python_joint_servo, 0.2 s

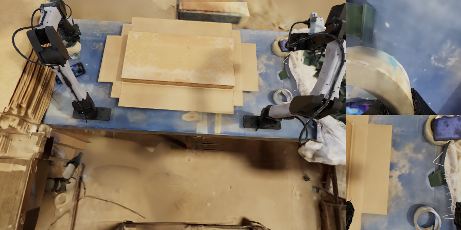R joints -14 77 99 -85 -7 -13, 272 -502 286, 47 2 -88, 2 -100 -1, 94. L joints 17 117 97 -63 -1 -8, 397 588 64, 10 5 -99, 42 -91 -1, 21. Camera -285 22 996, 29 0 -96, 5 -100 1
right.servo_j([-0.240, 1.339, 1.720, -1.478, -0.123, -0.228])
right.gripper.move(0.094)
left.servo_j([0.299, 2.040, 1.691, -1.107, -0.015, -0.139])
left.gripper.move(0.021)

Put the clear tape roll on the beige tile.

left.servo_j([0.288, 2.039, 1.766, -1.226, -0.020, -0.158])
left.gripper.move(0.000)
